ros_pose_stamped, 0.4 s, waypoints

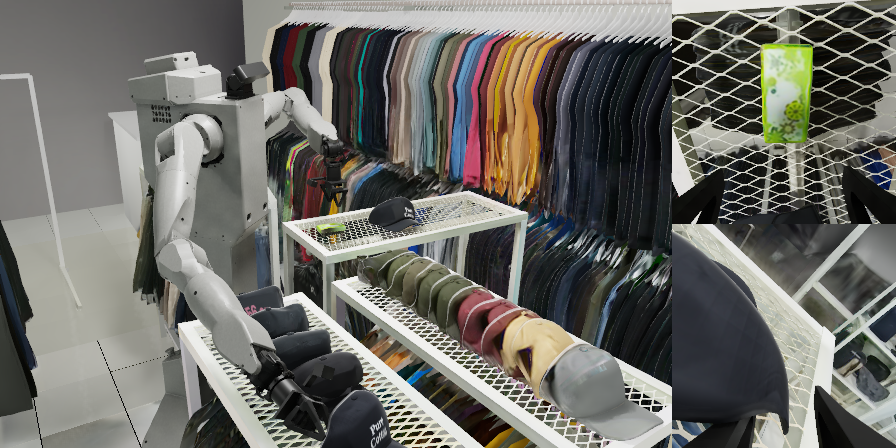R 713 -847 62, 85 -49 -20, -28 -74 61, 36. L 295 342 130, 2 0 -100, -70 71 -2, 74. Camera 1053 -1716 839, -32 88 -34, 94 34 0
right_pose: {position: {x: 0.7133, y: -0.8473, z: 0.0617}, orientation: {x: 0.773, y: 0.058, z: 0.523, w: 0.354}}
right_gripper: {position: 0.0356}
left_pose: {position: {x: 0.2946, y: 0.3419, z: 0.1303}, orientation: {x: -0.378, y: 0.926, z: -0.006, w: 0.010}}
left_gripper: {position: 0.0741}

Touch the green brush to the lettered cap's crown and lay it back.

right_pose: {position: {x: 0.7152, y: -0.8467, z: 0.0517}, orientation: {x: 0.783, y: 0.078, z: 0.520, w: 0.333}}
right_gripper: {position: 0.0561}
left_pose: {position: {x: 0.2949, y: 0.3418, z: 0.1302}, orientation: {x: -0.372, y: 0.928, z: -0.007, w: 0.012}}
left_gripper: {position: 0.0747}
